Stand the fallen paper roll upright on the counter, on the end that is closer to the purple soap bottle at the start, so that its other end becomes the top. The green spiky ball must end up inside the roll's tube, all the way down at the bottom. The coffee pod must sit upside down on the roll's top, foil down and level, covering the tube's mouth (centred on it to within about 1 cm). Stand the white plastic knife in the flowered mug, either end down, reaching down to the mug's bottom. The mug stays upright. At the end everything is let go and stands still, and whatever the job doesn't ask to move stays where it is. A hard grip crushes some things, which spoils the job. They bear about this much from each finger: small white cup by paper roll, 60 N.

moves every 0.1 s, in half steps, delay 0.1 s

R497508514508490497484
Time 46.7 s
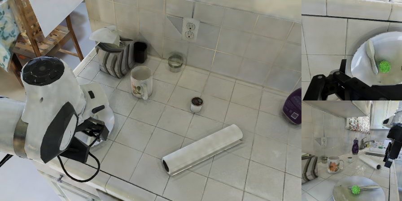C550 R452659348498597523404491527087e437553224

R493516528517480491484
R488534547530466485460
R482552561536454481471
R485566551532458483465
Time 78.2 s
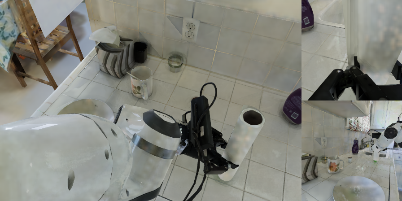C550 R558661331589546496495499400050e456558254

R504542502
R504534504
R505524509
R505516509
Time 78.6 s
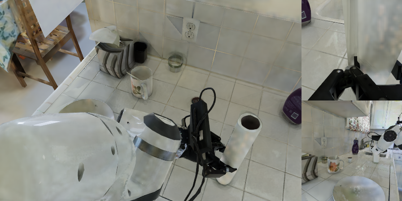C550 R558666331588547494495498400050e457558256

R505510509
R505508511
R505508511
R507508511
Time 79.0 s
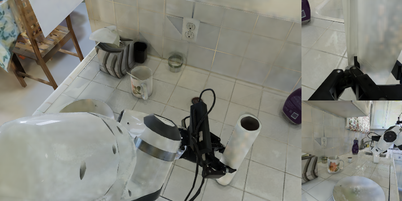C550 R558666331588547494495498400050e457559257

R507506509
R507504507
R506504505
R504502502
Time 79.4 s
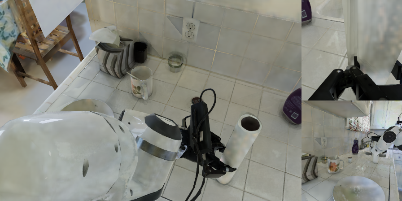C550 R559667332588547495495499400050e458559257

hold
hold
hold
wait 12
R498502498500500500537
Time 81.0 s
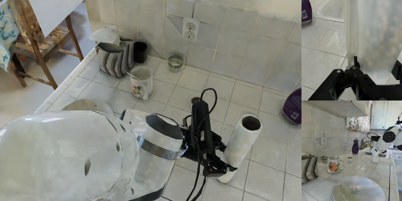C550 R559667332588547495495500400050e458559258

R496502498500500500537
R496502498500500500537
R494500499500500500529
R494494503502500500520
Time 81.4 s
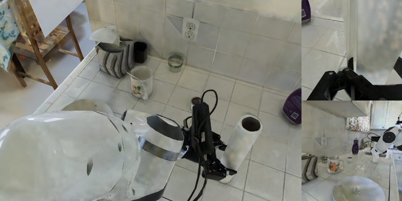C550 R559668331588547495494499400076e458559258

R494492503502500498511
R469490505
R445488505
R402484521500492500500
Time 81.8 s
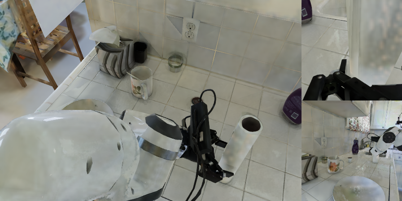C550 R557668333588548496496500400087e457559258

R368478534498488500500
R363476566498474500494
R373478593496464502494
R413484619496452502491
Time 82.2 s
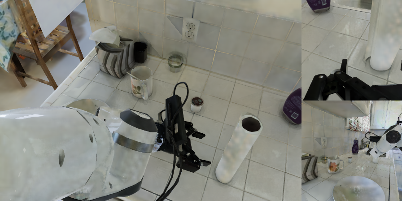C550 R538668345587549508509501400081e454558257

R451492640494440503495
R488502658493434505491
R511512670491434505495
R529528671491438505493
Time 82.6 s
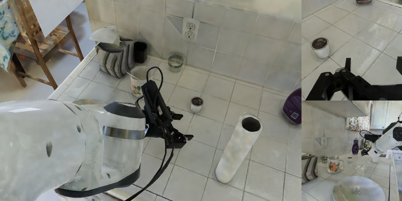C550 R529666366578551535540502409070e454560260

R539544672492444503500
R543554643494458501500
R544558616494470501500
R533544579498484500500
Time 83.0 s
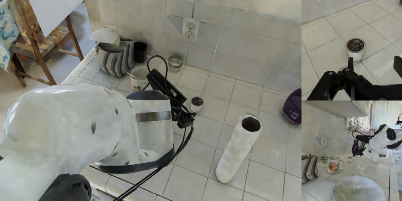C550 R533672385567554551561500421067e461566270

R519526554500490500500
R511508537
R504498524
R504494518
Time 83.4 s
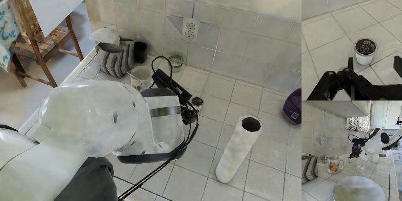C550 R535676390565555553564499423067e464570276

R505494516
R505498512
R505502509
R504504504
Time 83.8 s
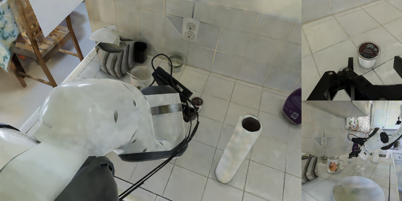C550 R536675392564554554564500423067e464571276

hold
hold
hold
R496496500
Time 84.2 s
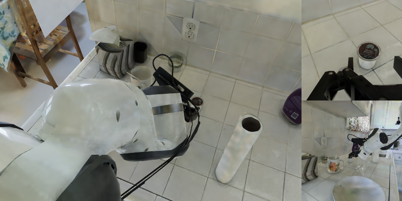C550 R536675392564554554564500423067e464571277

R496498500
R498498498
hold
R500498496
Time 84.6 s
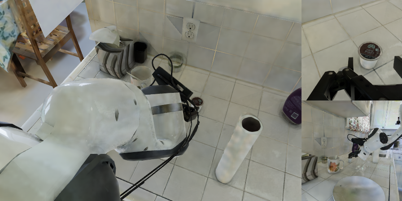C550 R536675392564554554564500424067e464571277

R500498496
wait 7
R511516507
R522534518
R534552527
R543564538
R542564542
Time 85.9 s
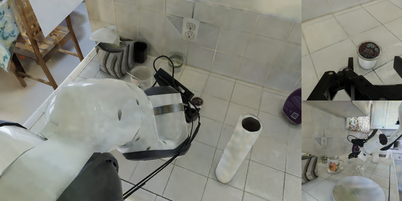C550 R538679393564554554564500423067e466574279

R540558542
R533546539
R525536534
R518524528
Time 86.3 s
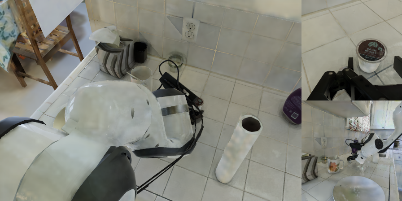C550 R542685396565554553564499423067e468579284

R512516521
R509512517
R509510515
R507510515500500502460
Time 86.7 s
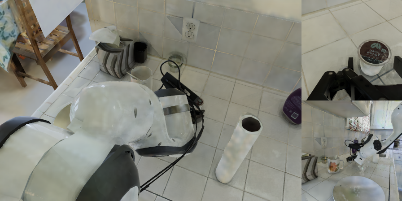C550 R543686397565554554564499423067e469581285

R507512513500500502460
R505512512500500502460
R503512508500500502460
R499506506500500502460
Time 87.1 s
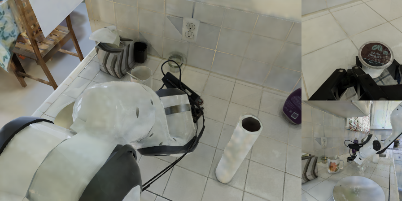C550 R544687398565554554564500423035e470582286

R500502502500500502465
R498502498498500500467
R498502498498500500467
R498502498498500500467
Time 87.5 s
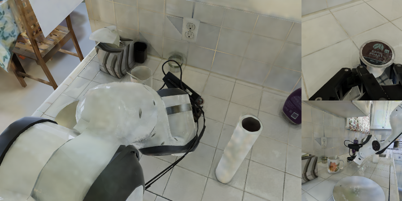C550 R544687399564554554564500423032e471582286

R498502498
R498502498
R498502498
R498502498
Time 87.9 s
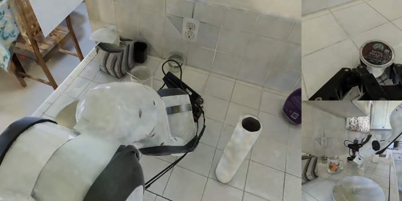C550 R544687399565554554564500423032e471582286

R495476493504504502490
R491448489510508503490
R488396479528522507490
R489346467543536508490
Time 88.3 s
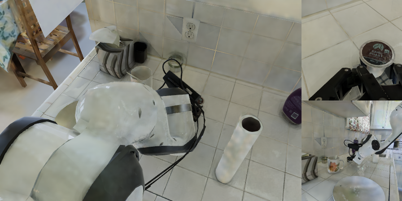C550 R544685400565554554562504421032e469580284

R494322453561550510490
R497320444572560509490
R502342436577564509490
R504362434581564509490
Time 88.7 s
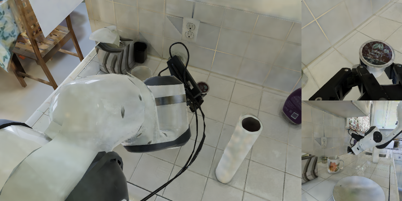C550 R545661398575542551539534415032e465572277

R506376432586562508490
R508380432588560506490
R508380430590556504490
R506378430592552500490
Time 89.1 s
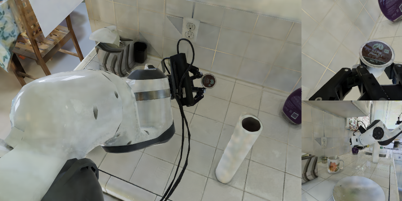C550 R547645392587527541512569429032e460566272

R507376428595550497490
R505376424597546493490
R503380420597542489490
R502384416600540487490
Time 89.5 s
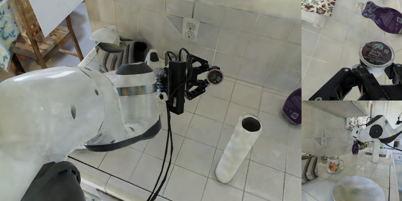C550 R550629384596510527500594466032e456564269

R502390410600534481490
R503392406600532477490
R503398400601526471490
R503404396601522467490
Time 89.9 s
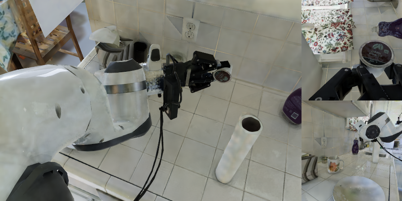C550 R553616373599493510506599514032e454563267

R504410392600518463490
R504414390598514457490
R504420388597508451490
R504428388595504446490
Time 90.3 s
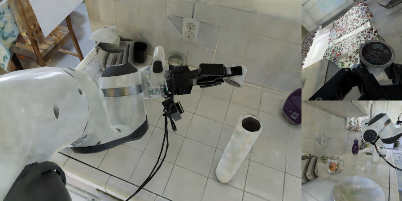C550 R555607359597476491525579557032e454563267

R506442388592498440490
R510454392588494434490
R509472398581492431490
R509488404577490429490
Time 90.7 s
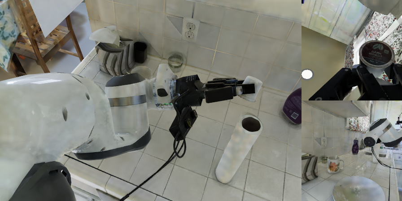C550 R558603342588460474542538583032e456564269

R505508428558490439490
R499522448543490452490
R492510473527492466490
R487492487518494476490
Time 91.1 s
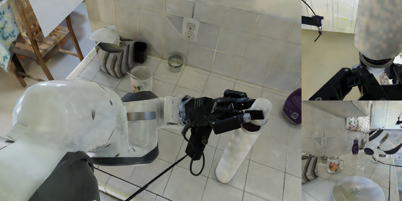C550 R561609332579450466544508590032e459568275

R486474495512498483490
R486466495509498485490
R486466495507500487490
R486468495507500487490
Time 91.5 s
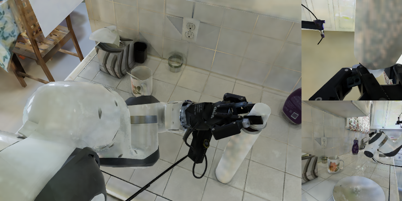C550 R561609332578448465543504590032e460570277

R488474497505500490490
R492484499503498494490
R494490499
R496496500
